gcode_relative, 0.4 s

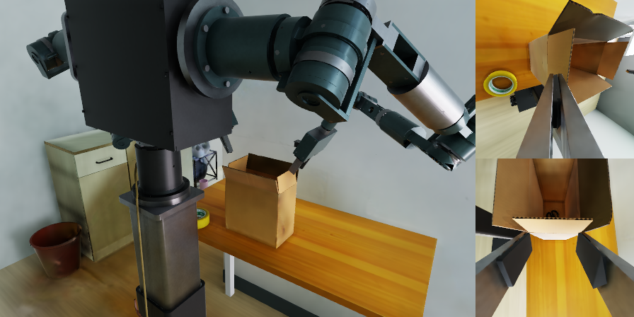R 508 -122 304, -1 49 -87, 100 2 0, 50. L 498 167 309, 2 -50 -87, 3 -87 50, 0. Base. Camera -371 -562 685, 74 58 -34, 62 -78 0

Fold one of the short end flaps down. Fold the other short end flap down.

T1 G91 G1 X0.3 Y10.5 Z-17.7 A0.0 B-0.1 C0.2 S50.5
T2 G91 G1 X2.4 Y-11.1 Z-21.0 A-0.1 B0.0 C-0.2 S0.0
